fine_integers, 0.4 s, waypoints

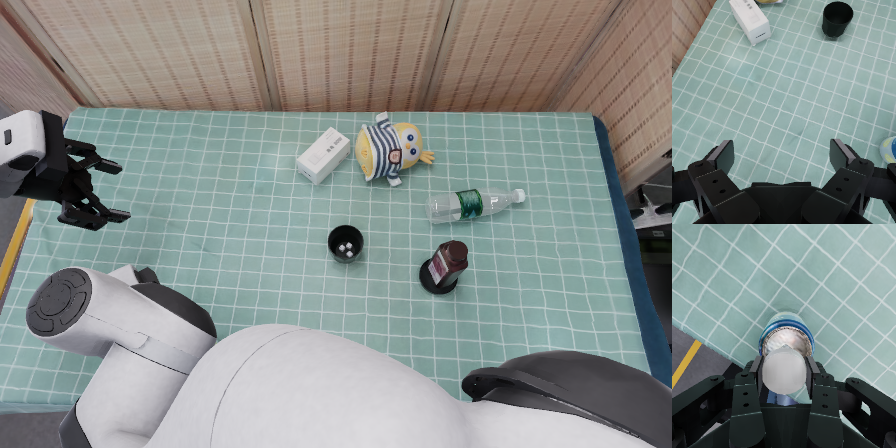R 284 253 152, -2 1 -100, 52 -85 -2, 36. L 521 341 264, 18 -46 -87, -95 -31 -4, 85. Camera 205 -24 865, 38 0 -92, -2 -100 -1
28362,25279,15201,-30070,-8418,286,3588,52054,34074,26447,22535,-16617,6323,8485

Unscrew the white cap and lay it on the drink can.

29328,25591,15230,-30365,-8182,23,0,50948,34400,26741,22619,-16271,6094,8500
